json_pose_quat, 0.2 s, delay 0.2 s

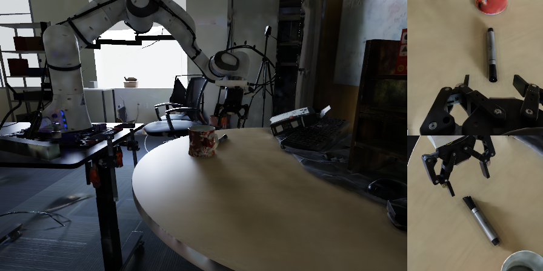R 640 79 52, -16 -48 -86, -94 34 -1, 83. Camera 631 -951 269, -9 97 -24, 100 9 0
{"arm": {"position": [0.640, 0.079, 0.052], "rotation": [0.210, 0.554, -0.791, 0.154], "gripper": 0.083}}

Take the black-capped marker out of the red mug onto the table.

{"arm": {"position": [0.641, 0.095, 0.113], "rotation": [0.217, 0.552, -0.791, 0.149], "gripper": 0.088}}
